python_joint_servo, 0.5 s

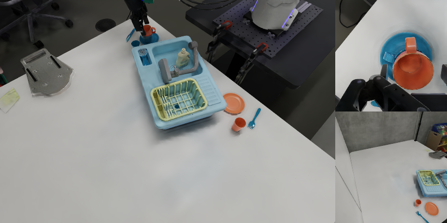R joints -31 44 -15 -110 16 136 -4, 380 -388 68, -17 18 -97, 77 64 -2, 79. Camera 818 228 657, -32 -33 -89, -73 68 1
arm.servo_j([-0.539, 0.769, -0.263, -1.912, 0.274, 2.378, -0.073])
arm.gripper.move(0.079)

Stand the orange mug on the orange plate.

arm.servo_j([-0.540, 0.783, -0.260, -1.923, 0.281, 2.419, -0.079])
arm.gripper.move(0.078)
